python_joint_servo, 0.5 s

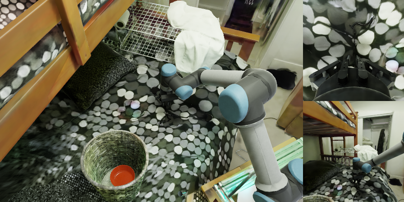R joints -163 -45 85 -130 -90 -156, 337 -632 41, 0 0 -100, 99 -11 0, 21. Camera 663 122 1193, -18 -56 -81, -95 30 0
arm.servo_j([-2.841, -0.784, 1.476, -2.266, -1.569, -2.729])
arm.gripper.move(0.021)

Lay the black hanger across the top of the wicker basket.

arm.servo_j([-2.841, -0.784, 1.475, -2.264, -1.569, -2.728])
arm.gripper.move(0.007)
